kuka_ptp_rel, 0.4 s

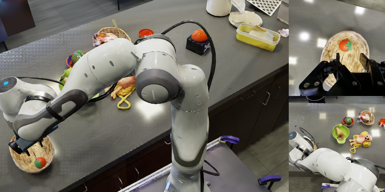R joints 45 8 10 -118 -1 127 40, 332 469 126, 0 1 -100, -25 97 1, 52. Camera -443 454 1118, 58 -35 -73, -52 -85 0

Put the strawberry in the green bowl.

PTP_REL {A1 -0.01, A2 3.11, A3 -0.02, A4 -1.52, A5 -1.00, A6 4.57, A7 -0.87}
GRIP(52.0)
